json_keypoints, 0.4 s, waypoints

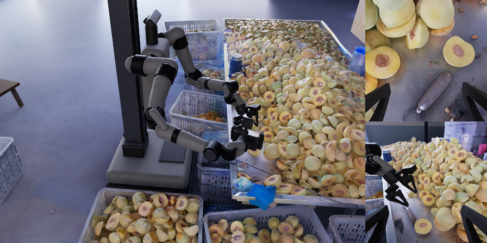R 519 -364 657, 37 93 -3, 93 -37 -1, 89. L 553 -114 495, 51 -42 -75, -63 -78 0, 88. Base. Camera 354 -1499 1461, -9 82 -56, 99 11 0
{"right": {"points": [474.8, -475.8, 661.4, 468.3, -344.1, 657.7, 569.9, -384.6, 657.0]}, "left": {"points": [490.9, -63.7, 584.6, 518.5, -155.4, 494.3, 586.7, -71.8, 494.7]}, "base": [0.0, 0.0, 0.000]}

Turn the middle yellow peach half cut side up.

{"right": {"points": [474.8, -475.8, 661.7, 468.0, -344.0, 657.9, 570.2, -384.7, 657.3]}, "left": {"points": [485.2, 74.0, 550.0, 534.7, -9.4, 460.5, 580.3, 90.5, 460.0]}}
